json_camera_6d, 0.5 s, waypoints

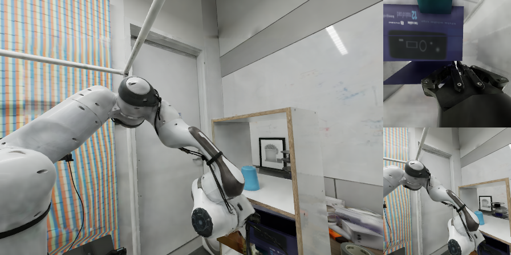R 254 368 606, 67 33 67, -72 7 69, 13. Camera 247, -7 -100 4
{"arm": {"position": [0.254, 0.368, 0.606], "rotation": [-0.181, 0.940, -0.289, -0.724, 0.071, 0.686], "gripper": 0.013}}

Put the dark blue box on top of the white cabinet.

{"arm": {"position": [0.252, 0.369, 0.604], "rotation": [-0.199, 0.933, -0.301, -0.724, 0.067, 0.687], "gripper": 0.040}}
